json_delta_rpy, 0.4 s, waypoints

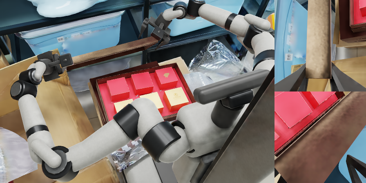R 519 -12 167, -6 58 -81, 62 66 42, 84. L 499 356 197, 48 -58 -66, -81 0 -59, 30. Camera -263 322 1082, 51 -19 -84, -34 -94 0

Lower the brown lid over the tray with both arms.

{"right": {"position": {"x": 0.4, "y": -1.3, "z": -0.5}, "rotation": {"roll": -0.3, "pitch": -0.4, "yaw": -0.4}, "grip": 0.32}, "left": {"rotation": {"roll": 0.0, "pitch": -0.1, "yaw": 0.0}, "grip": 0.00}}
